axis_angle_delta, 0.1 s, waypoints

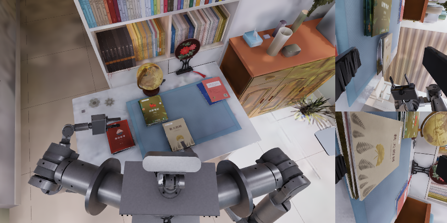R 234 -100 132, 82 32 -47, 44 16 88, 95. L 397 333 158, 30 -91 -29, 20 -24 95, 67. Camera -146 24 1358, 47 -1 -88, 1 -100 2

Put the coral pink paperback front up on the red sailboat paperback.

right position: 1.0 0.0 0.0; rotation: -0.90 0.15 0.42 0.1; gripper: 9.6
left position: -0.1 0.0 0.0; rotation: -0.06 0.08 -1.00 0.3; gripper: 6.6
